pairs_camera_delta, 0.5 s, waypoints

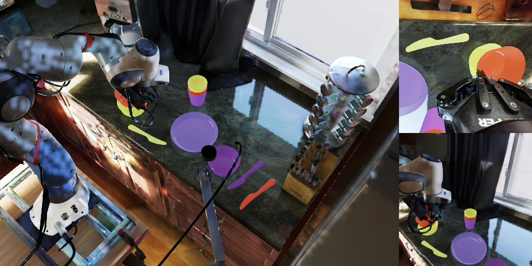R -227 -131 1493, -19 38 90, -73 -67 13, 2. Camera 1292, 0 -55 -84

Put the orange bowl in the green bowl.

position x=+1 y=+23 z=+35 rotation rx=-0.2 ry=-0.5 rz=+0.0 grip=-2
